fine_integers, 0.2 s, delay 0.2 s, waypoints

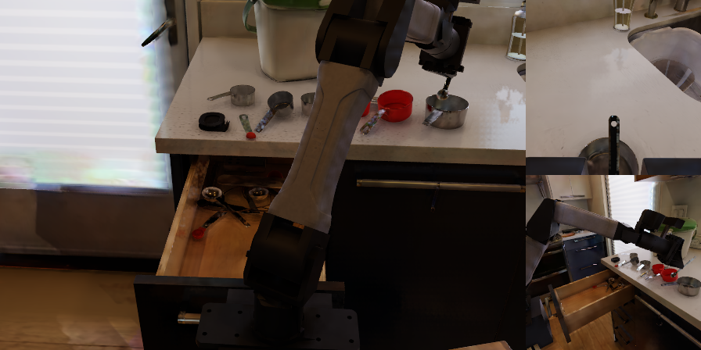R 562 -303 126, 78 -45 -43, -49 -87 3, 7. Camera -543 -15 553, 85 5 -52, 6 -100 0
56159,-30257,12562,23627,-5892,14765,666

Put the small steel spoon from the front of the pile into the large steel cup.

61747,-33311,11305,22207,-5497,16298,237
